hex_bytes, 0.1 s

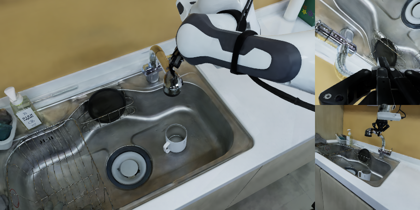R 46 596 583, -33 92 21, -37 8 -93, 0. Camera 815, 0 82 58, 100 0 0

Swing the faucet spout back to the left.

7758368368247E1757FF7
